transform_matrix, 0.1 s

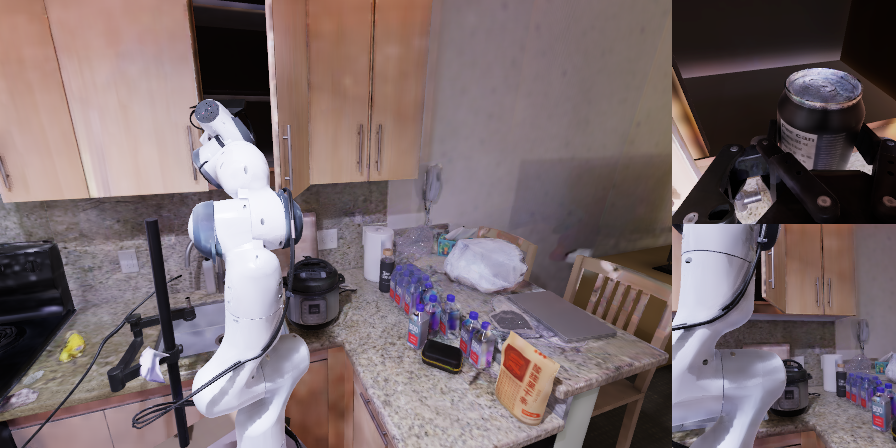R 323 605 776, 64 72 -28, 75 -67 0, 69. Camera -264 -537 836, 66 69 -29, 73 -69 0
matrix: 0.189 0.745 0.639 0.323 0.207 -0.667 0.716 0.605 0.960 -0.003 -0.280 0.776; gripper: 0.069

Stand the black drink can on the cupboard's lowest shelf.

matrix: 0.187 0.745 0.640 0.329 0.206 -0.667 0.716 0.616 0.960 -0.002 -0.278 0.775; gripper: 0.029
